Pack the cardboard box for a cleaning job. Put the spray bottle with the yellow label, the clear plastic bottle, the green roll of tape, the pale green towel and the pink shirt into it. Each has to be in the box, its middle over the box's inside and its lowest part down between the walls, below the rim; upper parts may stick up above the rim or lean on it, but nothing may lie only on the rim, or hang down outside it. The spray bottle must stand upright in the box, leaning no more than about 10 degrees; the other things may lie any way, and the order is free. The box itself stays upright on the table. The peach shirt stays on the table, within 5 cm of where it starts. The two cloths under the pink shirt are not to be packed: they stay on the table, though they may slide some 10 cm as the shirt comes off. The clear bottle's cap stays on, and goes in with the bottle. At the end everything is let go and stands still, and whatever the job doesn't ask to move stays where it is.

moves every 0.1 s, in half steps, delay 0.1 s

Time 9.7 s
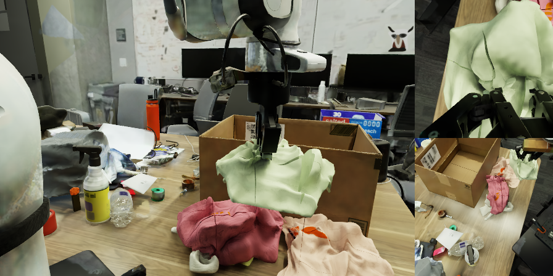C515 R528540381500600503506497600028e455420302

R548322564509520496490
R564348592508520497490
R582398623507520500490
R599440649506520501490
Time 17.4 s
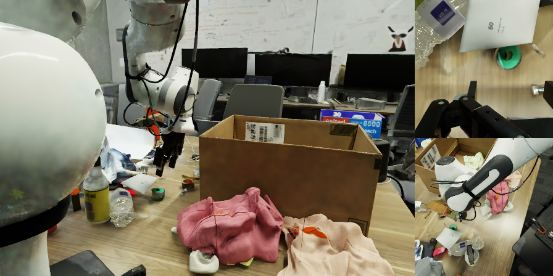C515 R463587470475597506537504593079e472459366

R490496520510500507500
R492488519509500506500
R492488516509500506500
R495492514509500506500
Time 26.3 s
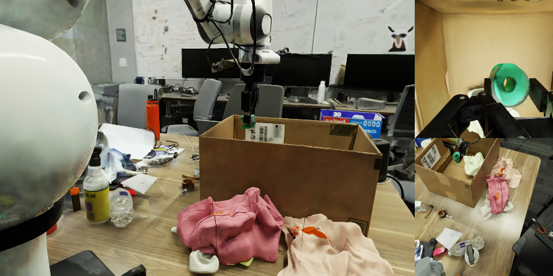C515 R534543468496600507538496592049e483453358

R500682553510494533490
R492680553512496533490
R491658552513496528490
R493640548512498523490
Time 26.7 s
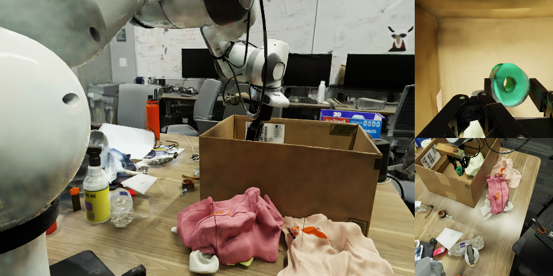C515 R534571469481598505537502593049e491470365

R492616546512498513490
R491602544512498509490
R488594544512498506490
R487592542512498503490
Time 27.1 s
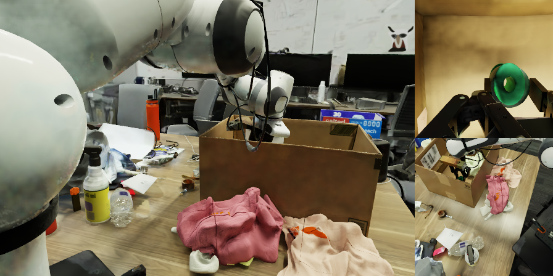C515 R533590471474596505537505593049e494486368

R487586540511500502490
R488582537511500502490
R489554536511498502527
R491528534511498502527
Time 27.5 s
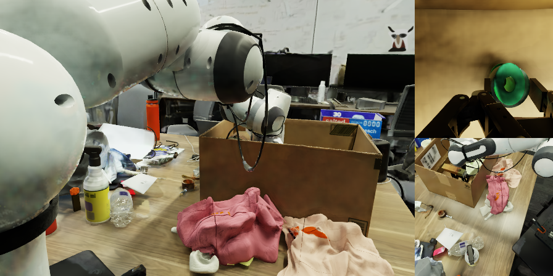C515 R532603472473596506537504593049e495496370

R494508532510498500527
R496498531510498500521
R493496528508498501512
R492500523508498501500
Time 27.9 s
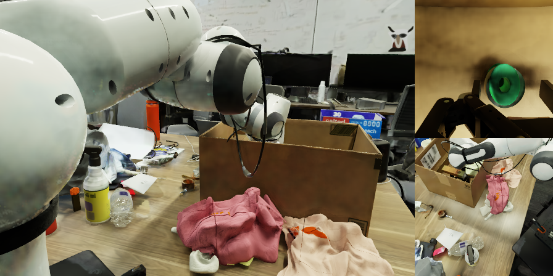C515 R532605474473596507537503593074e494500370

R493504518506498501500
R497506510
R501506504
R504504502
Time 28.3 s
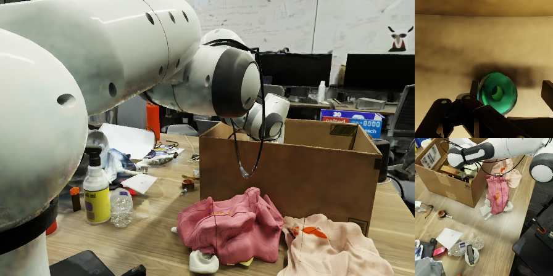C515 R530605476472595510536501593075e494501370

R504500499
R503498498
hold
hold
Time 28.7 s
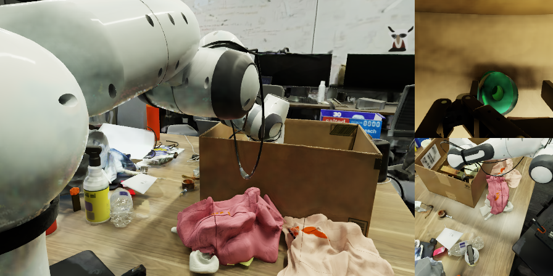C515 R531606476473596510536500593075e494502370

hold
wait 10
R504468495
R509436496
R514384492
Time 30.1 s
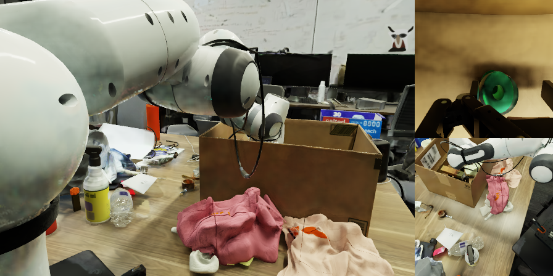C515 R531604476473596510536500593075e494500370

R513344488
R506316478498502497500
R496304468496502491500
R483302460494502485500
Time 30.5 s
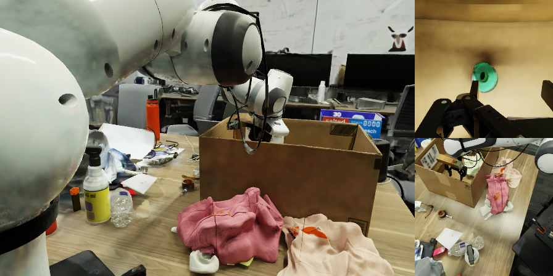C515 R535583479476596514536496593075e493486369

R474306455490502480500
R458312451489502476500
R452320449490504473500
R416348441489498476505
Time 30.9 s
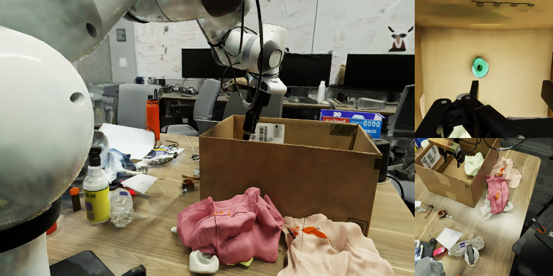C515 R533553477486598515536491593075e486464363

R382374433489492478505
R349428428488482484505
R329470425488476487500
R322504429490474487500
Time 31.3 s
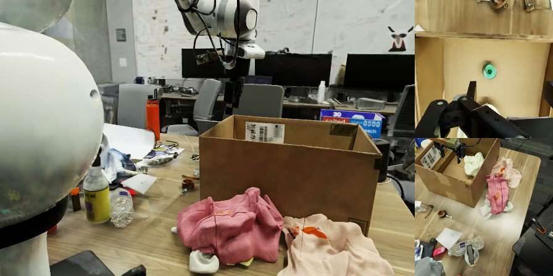C515 R516534471492599512531491595081e475446354

R320518433493472488500
R318522437494470489500
R318516441494470489500
R321510444496470488500
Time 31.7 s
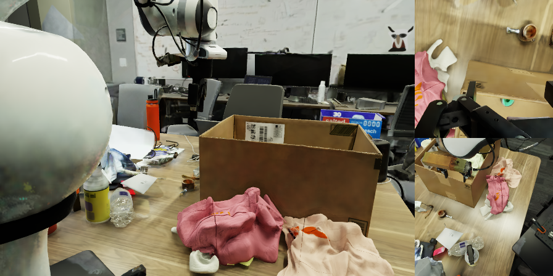C515 R488536462493600506517495598081e465436346

R323506450499470488500
R325506453499468488500
R325506456499468488500
R327506459499468488505
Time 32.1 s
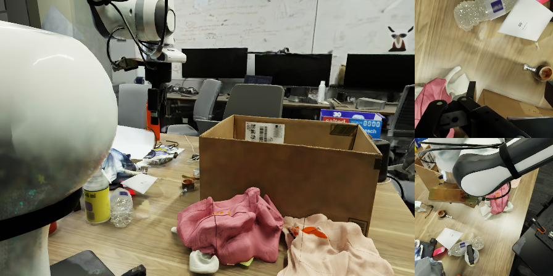C515 R460539453494600502501498600081e458431339

R325504463502470489505
R332504469502470489505
R338502471502472489500
R370500483503476490500
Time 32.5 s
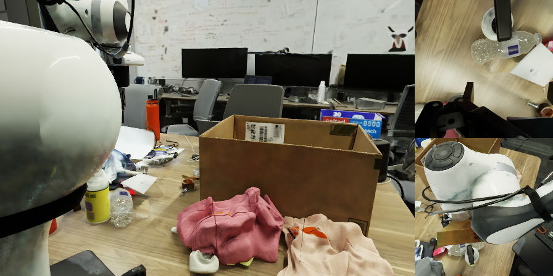C515 R432542444496600499486500599086e452429336

R397498492504480492500
R442494506504488492500
R475490516505494494500
R492490523505496494500
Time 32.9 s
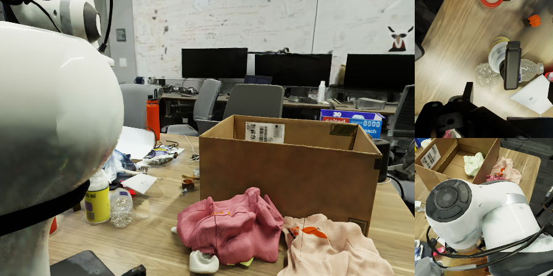C515 R417543439498600498477502597087e448428335

R496490525505498494500
R496490525505498494500
R496490525504498495500
R492490523
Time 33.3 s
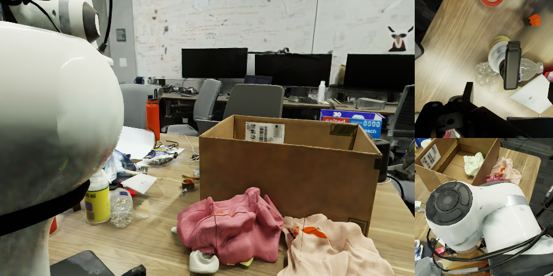C515 R417543440499600499476501597087e448428335

R490492520
R494496515
R497502510
R501506504
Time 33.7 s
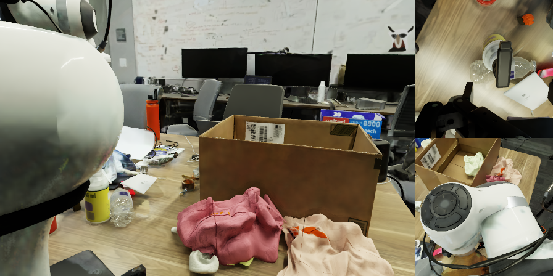C515 R416541442500600501475499597087e448429335

R503506500
R503504498
R502500496
R501496494
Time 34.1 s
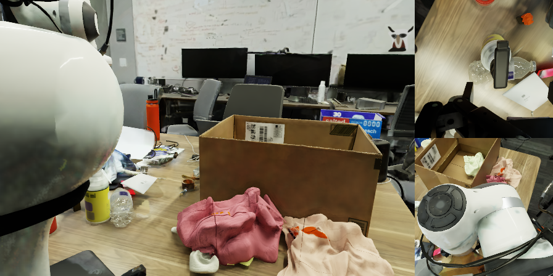C515 R416542443500600500476500597087e448429337

R501496494
R501496494
R502496496
R502496496
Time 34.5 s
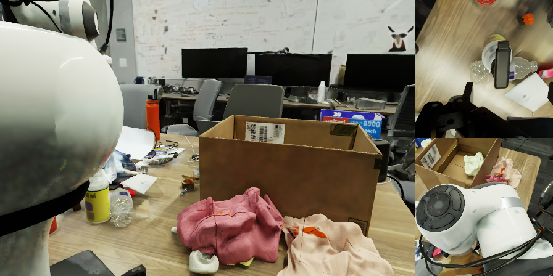C515 R416542443500600499476501597087e448430337

R500496497
R500496497
R500496497
R502522496
R501548494
R501576494500500500487
R499596498503500500487
R498600504504500502479
R499594508506502501489
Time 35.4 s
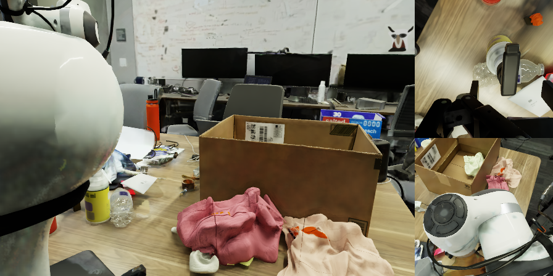C515 R416549441501600498475502597075e448431339

R500566510506502501477
R500538510506502501485
R500518510506502501474
R501508512506502501483
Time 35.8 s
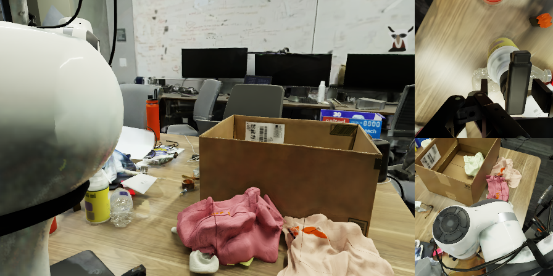C515 R416558441501600497475503597052e448433343

R501508512506502501460
R501508512506502501460
R501508512506502501461
R502508509506502501471
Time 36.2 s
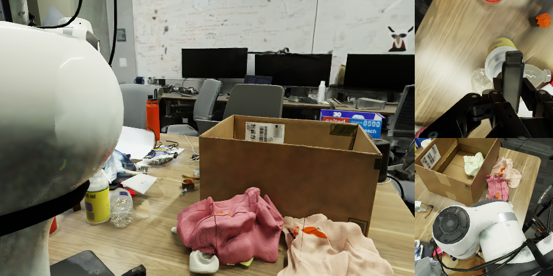C515 R416558441500600497475503597028e448433343

R502508509506502501472
R500508507506502501473
R499508506503500500473
R500508500
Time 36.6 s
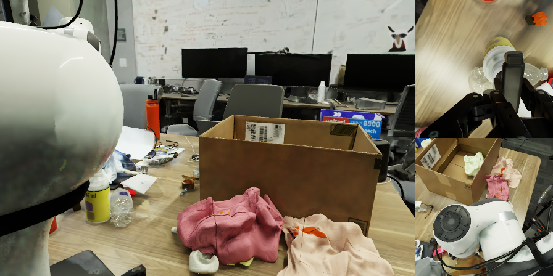C515 R416558442500600499475501597027e448433343

R499508498
R500508497
R499508496
R499486496
R499464496
R504426499
R510388500
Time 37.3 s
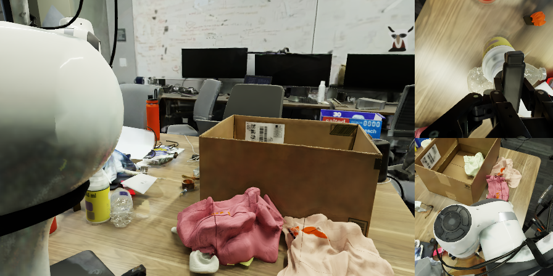C515 R416558443500600500475500597027e448433343

R525364506
R540354510
R544372509
R542396506
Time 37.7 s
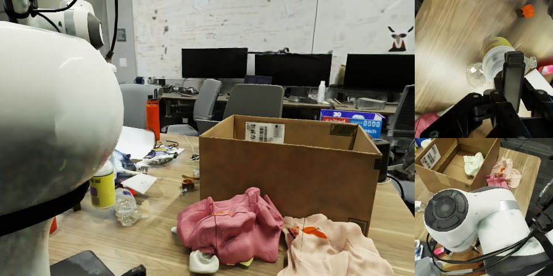C515 R420546445502600502476498597027e448430339

R524428499494498505490
R507450492494498505490
R494462489492496506490
R489464488492496506490
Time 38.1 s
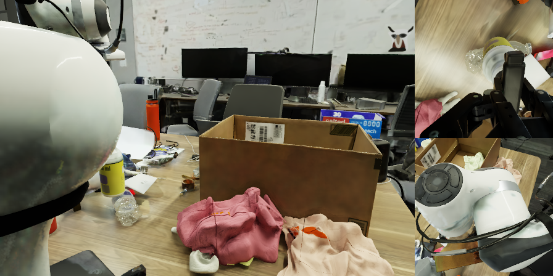C515 R426539447503600503477498597027e450429336

R489464488492496506490
R489464488492496506490
R490466490494496505490
R493474488495498504490
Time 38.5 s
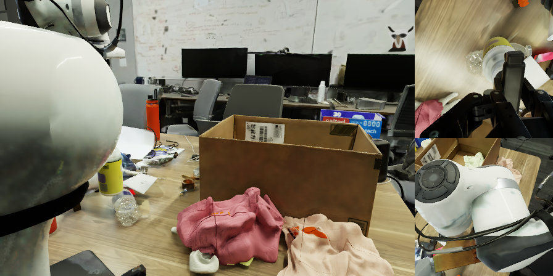C515 R425537447501600502476499597027e450429336

R497486490
R500498490
R504506495
R503508498
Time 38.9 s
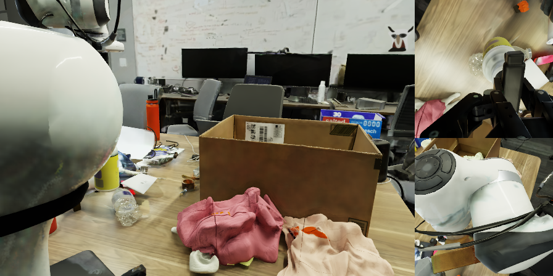C515 R424533446500600500475500597027e450428335

R502508499
R500508500
R500508500
R500506500
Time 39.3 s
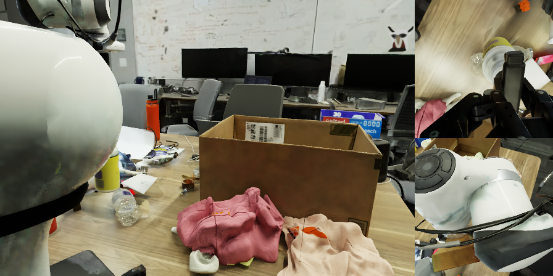C515 R424534445500600500475500597027e450428335

R498504501
R500502503
R498502504
R500500503
R501500504
R501500504
R501500504
R498500504
R500500503
hold
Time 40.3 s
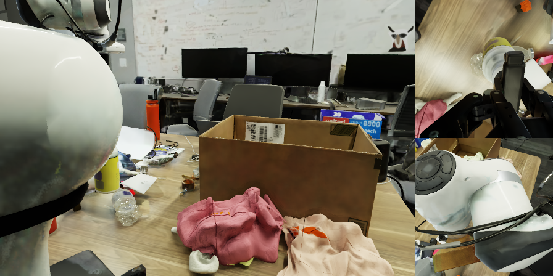C515 R424534445500600500475500597027e450428335

hold
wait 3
R527494512
R554488525
R598466544
